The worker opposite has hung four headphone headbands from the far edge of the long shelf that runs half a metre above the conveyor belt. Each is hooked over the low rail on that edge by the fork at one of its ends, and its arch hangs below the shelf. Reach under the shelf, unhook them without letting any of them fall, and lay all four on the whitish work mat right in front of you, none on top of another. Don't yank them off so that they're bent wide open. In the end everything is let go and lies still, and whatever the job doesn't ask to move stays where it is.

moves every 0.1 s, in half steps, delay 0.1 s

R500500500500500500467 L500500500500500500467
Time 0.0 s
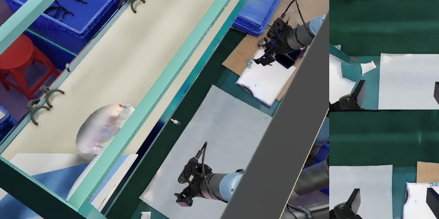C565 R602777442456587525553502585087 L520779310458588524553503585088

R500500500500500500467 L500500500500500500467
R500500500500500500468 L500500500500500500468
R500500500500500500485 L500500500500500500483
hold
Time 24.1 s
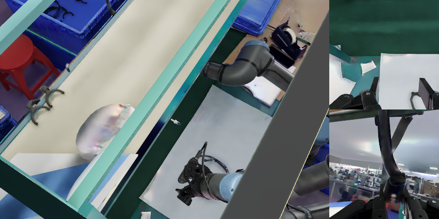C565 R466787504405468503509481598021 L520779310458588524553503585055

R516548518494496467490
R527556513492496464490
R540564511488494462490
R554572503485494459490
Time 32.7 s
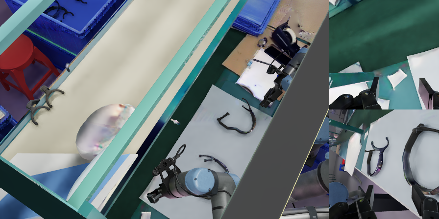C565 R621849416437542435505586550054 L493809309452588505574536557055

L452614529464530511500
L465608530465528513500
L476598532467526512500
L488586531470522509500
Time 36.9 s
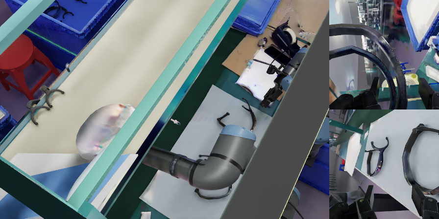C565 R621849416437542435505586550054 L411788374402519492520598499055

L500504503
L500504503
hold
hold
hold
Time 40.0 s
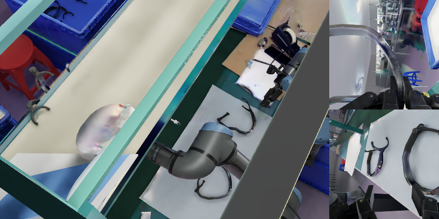C565 R621849416437542435505586550054 L395785396400505493504599509012

L494502516
hold
hold
hold
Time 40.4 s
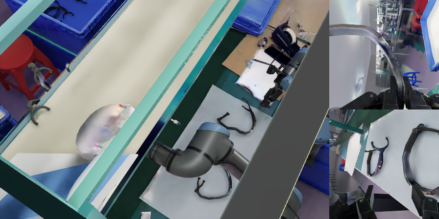C565 R621849416437542435505586550054 L394785398400505493504599509012

hold
L502502503
L510506515503504498490
L523514532510508493490
L540526552516512488490
L558528567521514485490
L573540578524516483490
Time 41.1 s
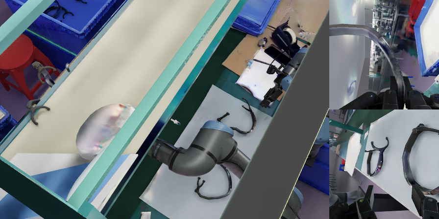C565 R621849416437542435505586550054 L400790406401512499511598517012

L591550585528516477490
L611560590530516473490
L632568588533516467490
L651576584535516463490
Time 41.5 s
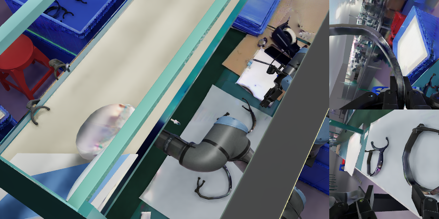C565 R621849416437542435505586550054 L419801422404527513529590532012

L670586575536512457490
L689592564535510456490
L706598547532506452490
L717602529531502451490
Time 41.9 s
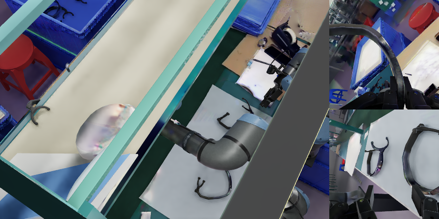C565 R621849416437542435505586550054 L452818434416548527555569547012

L727604512529498447490
L733606492525494445490
L735602471522490445490
L731600455518486446490
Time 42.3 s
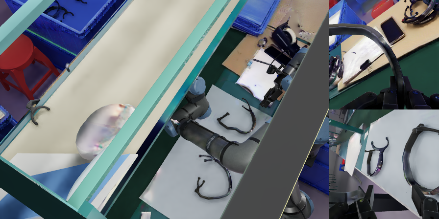C565 R621849416437542435505586550054 L494838433435568534571539558012

L725596439513484449490
L712590429509484454490
L698584419506482457490
L679574416504482460490
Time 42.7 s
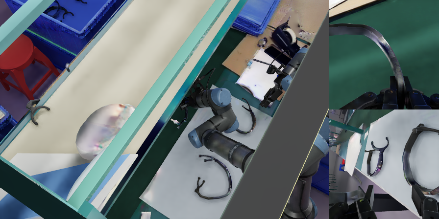C565 R621849416437542435505586550054 L534855421455583533573513568012

L658564418502482464490
L634554423499484471490
L608544435498486477490
L578532451498490484490
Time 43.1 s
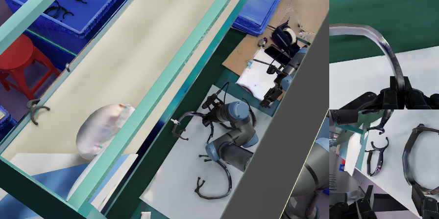C565 R621849416437542435505586550054 L559865407469590529566499575012

L548518471500494490490
L521506488
L505500497
hold
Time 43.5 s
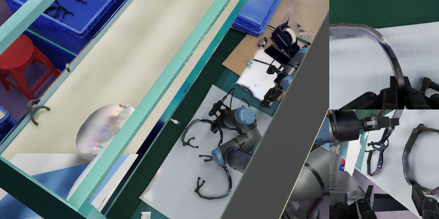C565 R621849416437542435505586550054 L565868403472592528564496577012

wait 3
L498520501
L498558501
L500576500
L502554499
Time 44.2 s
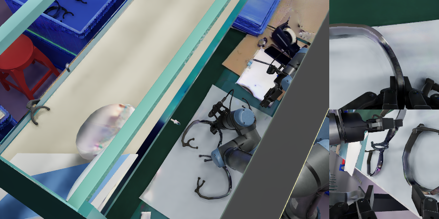C565 R621849416437542435505586550054 L565875403472592528564496577012

L502518499
hold
hold
hold
L500502500500500500540
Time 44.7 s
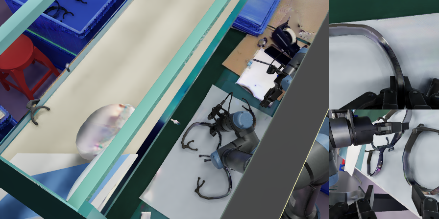C565 R621849416437542435505586550054 L565878403472592528564496577012

L500500500500500500540
L500500500500500500540
L500500500500500500530
L502488499500500500518
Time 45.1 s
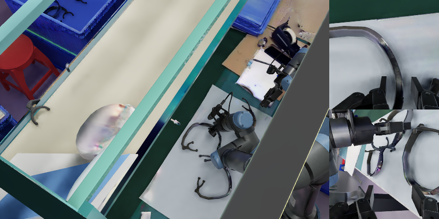C565 R621849416437542435505586550054 L565878403472592528564496577047

L503476498500500500506
L503466498
L502464499
L502464499
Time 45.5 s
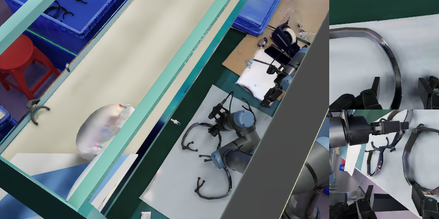C565 R621849416437542435505586550054 L566873403472592528564496577053

L502466499
L502480499
L500490500
hold
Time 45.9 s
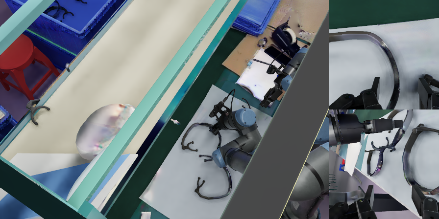C565 R621849416437542435505586550054 L566869402472592528564496577053

hold
L494496502
L481492508501504504500
L462484515501506509500
L438474523502510516500
L418466527501512522500
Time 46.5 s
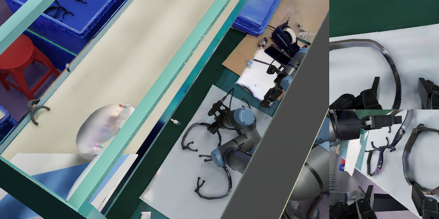C565 R621849416437542435505586550054 L561867405469590530567498575053

L399458531501514526500
L385450531501516532500
L368442528498516536500
L354436523495518541500
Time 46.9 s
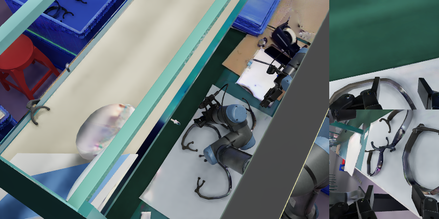C565 R621849416437542435505586550054 L541858410455583534573511568053

L342428517492516543500
L334422509489514547500
L328414498486512549500
L325410486482510550500
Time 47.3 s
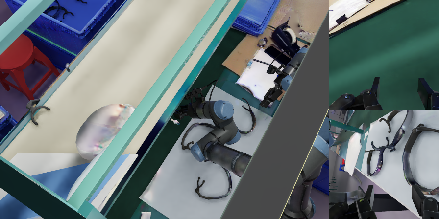C565 R621849416437542435505586550054 L512844412437569534572536559053

L324408474477508551500
L326406460475504550500
L329404448472502550500
L337404435469498549500
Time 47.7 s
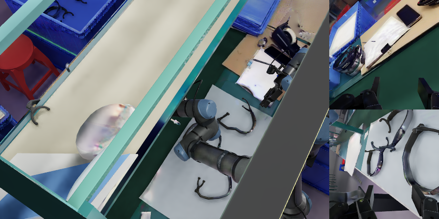C565 R621849416437542435505586550054 L481827406419551528558565549053

L346406426467494546500
L358410415465490544500
L369412410465488540500
L381420403462486537500
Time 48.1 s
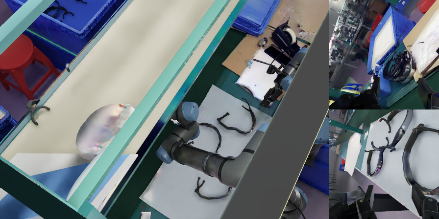C565 R621849416437542435505586550054 L454810392406530515533588535053

L393424402465482533500
L407432402465480530500
L421438407469480525500
L433448410471482521500
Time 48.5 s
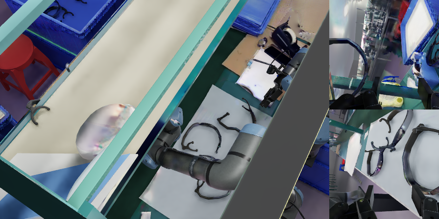C565 R621849416437542435505586550054 L437797374401513499512598517053

L444454419474484516500
L456464428478484514500
L466470443481486511500
L476480456487490509500
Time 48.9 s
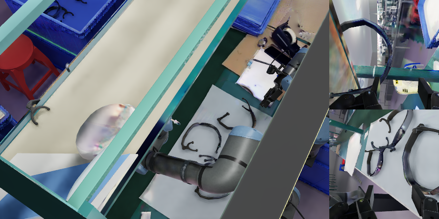C565 R621849416437542435505586550054 L429789361401502488502600503053

L484488474492494506500
L493498487
L498500497
hold
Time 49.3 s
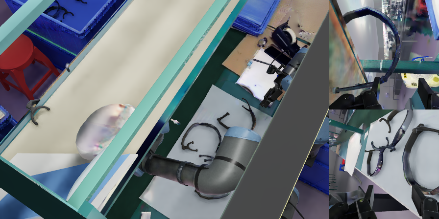C565 R621849416437542435505586550054 L427787358401499486499600500053

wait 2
L484502502497500495500
L449502507492502489500
L406502513486502481500
L384504514483504476500
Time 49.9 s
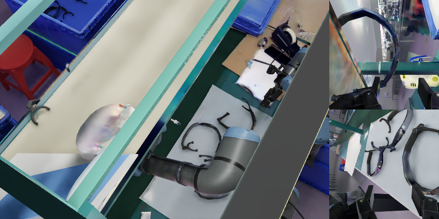C565 R621849416437542435505586550054 L419788359401505486505600496053

L391506509483504476500
L425506502487504482500
L464504501493502490500
L490502500
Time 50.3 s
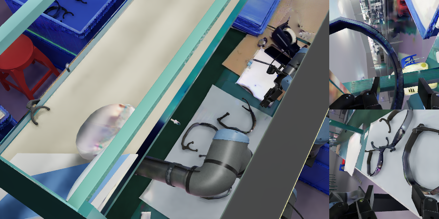C565 R621849416437542435505586550054 L404788360402516487517598487053

hold
hold
hold
L500498500501500502460
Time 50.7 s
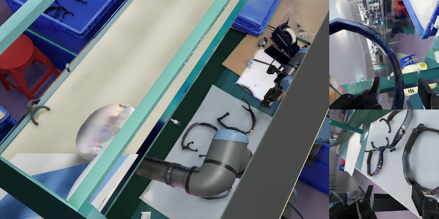C565 R621849416437542435505586550054 L404788360402516487518598486053

L500500500501500502460
L500500500501500502460
L498502501500500500464
L498500501500500500479
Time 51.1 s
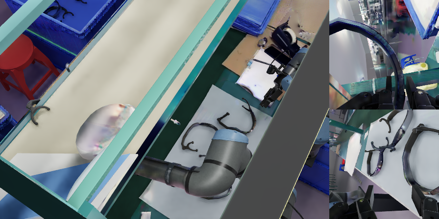C565 R621849416437542435505586550054 L404788360402515488517598487012

L498500501500500500488
L500498500501500502488
L500498500501500502488
L495492506504500509490
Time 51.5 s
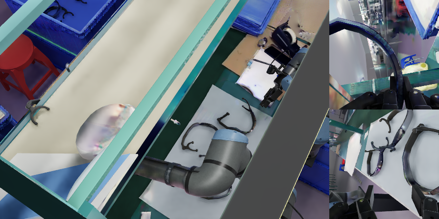C565 R621849416437542435505586550054 L404788360402515488516598487012

L489488513509500516490
L483482517514500522490
L484482519515500521490
L489488513509500513490
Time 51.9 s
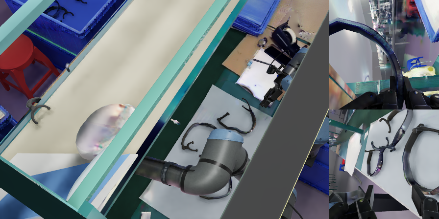C565 R621849416437542435505586550054 L401786363401505488505600494012

L497494507505500506490
hold
hold
hold
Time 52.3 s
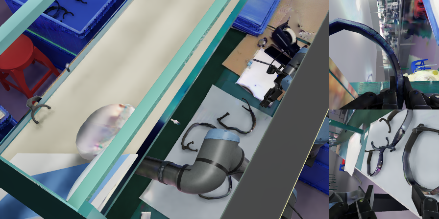C565 R621849416437542435505586550054 L401785363401502488503600496012

hold
L491498509
L467498529
L439498552
L424502569
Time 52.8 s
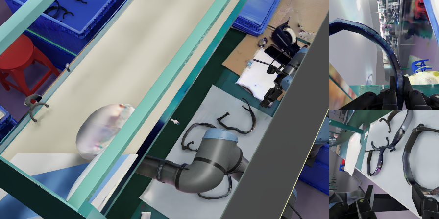C565 R621849416437542435505586550054 L396784368401502488502600496012

L430502570
L444504562
L466506542
L484504519
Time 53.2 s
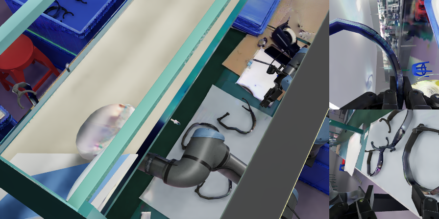C565 R621849416437542435505586550054 L385785379401502488502600496012

L496502505
hold
hold
hold
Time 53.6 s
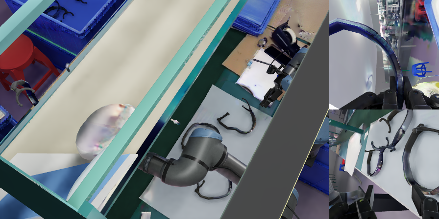C565 R621849416437542435505586550054 L384785380401502488502600496012

hold
L502504499
L503508498500500497490
L505512497503502493490
L511512495506506488490
L517518493509508486490
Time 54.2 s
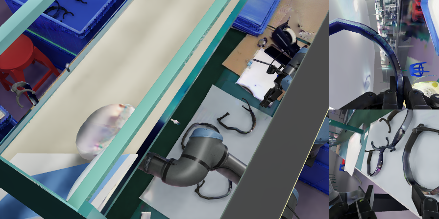C565 R621849416437542435505586550054 L385788380401506490507600497012

L523528488510508483490
L534536485512508479490
L546544479514508475490
L561554476516506471490
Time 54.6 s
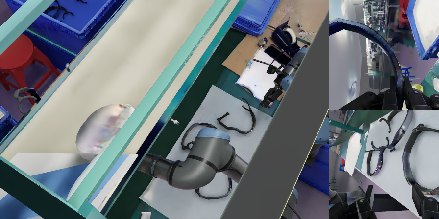C565 R621849416437542435505586550054 L391795377402520496520598504012

L577562470518506470490
L595572464520504466490
L613582458523502464490
L632590454524500461490
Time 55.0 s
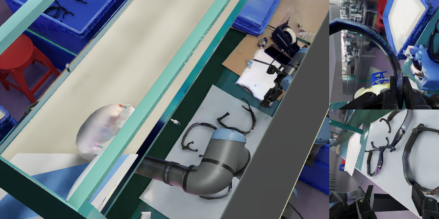C565 R621849416437542435505586550054 L407809371409540502540590514012

L649596450522498459490
L666600447524496458490
L680602445524494458490
L694606442526490457490
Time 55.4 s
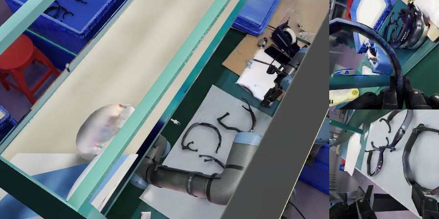C565 R621849416437542435505586550054 L436828362422562508562574528012

L702606441523488456490
L707604442521486458490
L707600445521486460490
L702596449519484462490
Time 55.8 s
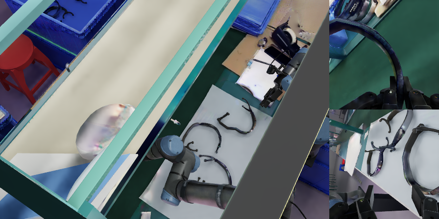C565 R621849416437542435505586550054 L473848352441580512576550542012

L693588453518484463490
L682580458515484467490
L665568463513486471490
L643560469511486475490
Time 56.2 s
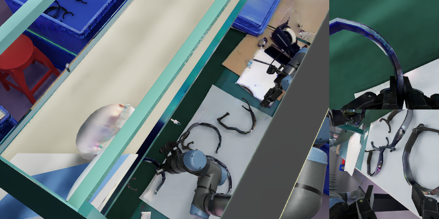C565 R621849416437542435505586550054 L507864344458589516580528554012

L616546476508488480490
L586534483507492485490
L552518490504496492490
L524508495
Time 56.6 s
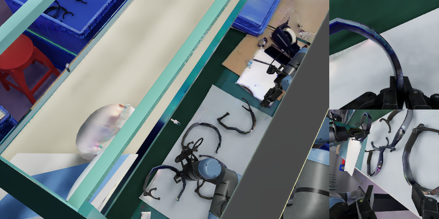C565 R621849416437542435505586550054 L524871340467593517579517559012

L506502498
hold
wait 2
L503512498
L514540492
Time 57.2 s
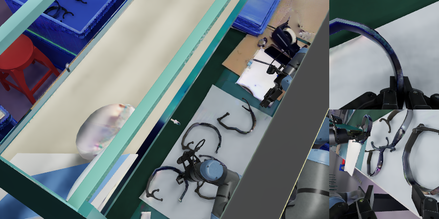C565 R621849416437542435505586550054 L525871340467593518579517559012

L526566489
L528560487
L515532494
L503508498
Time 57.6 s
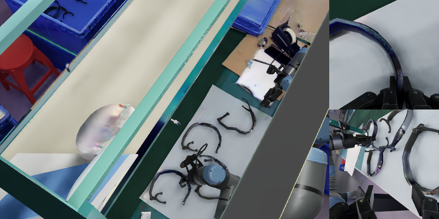C565 R621849416437542435505586550054 L529881338467593518579517560012

hold
hold
hold
L500500500500500500528
L500498500500500500528
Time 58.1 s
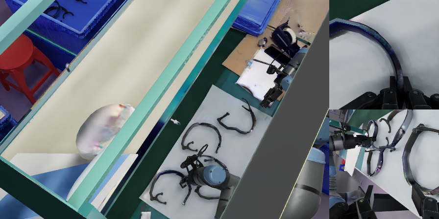C565 R621849416437542435505586550054 L529881338467593518579517559012

L500498500500500500528
L500498500500500500518
L502488499500500500506
L502476499
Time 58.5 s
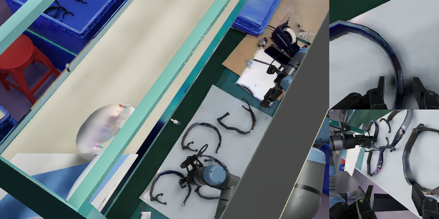C565 R621849416437542435505586550054 L529880338467593518579517559040

L503466498
L504466499
L504466499
L504466499
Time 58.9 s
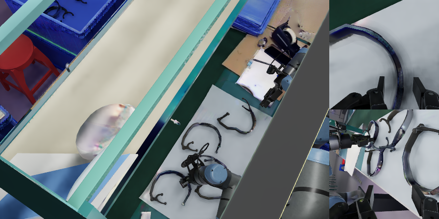C565 R621849416437542435505586550054 L530874338467593518579517559040

L503466498
L503466498
L503466498
L504468499
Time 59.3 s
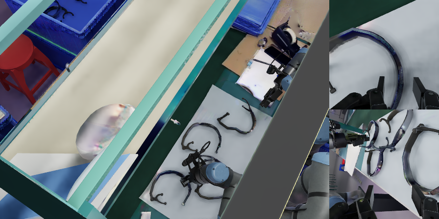C565 R621849416437542435505586550054 L530868338467593518579517559040

L504468499
L503466498
L503466498
L503466498
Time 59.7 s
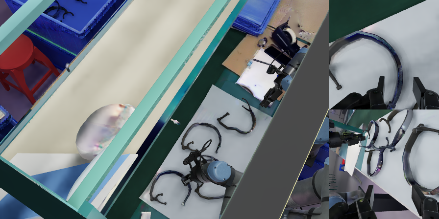C565 R621849416437542435505586550054 L531862337467593518579517559040

L503478500
L502488499
hold
hold
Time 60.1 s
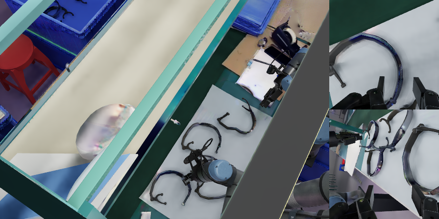C565 R621849416437542435505586550054 L531860337467593518579517559040

hold
hold
hold
hold
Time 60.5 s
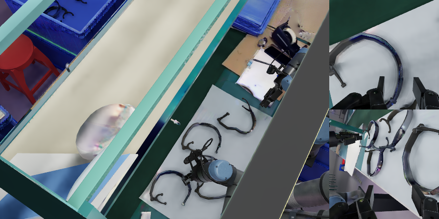C565 R621849416437542435505586550054 L531860337467593518579517559040

hold
hold
hold
hold
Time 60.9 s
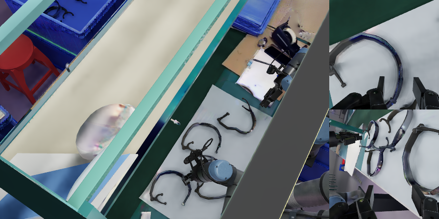C565 R621849416437542435505586550054 L531860337467593518579517559040

hold
hold
hold
hold
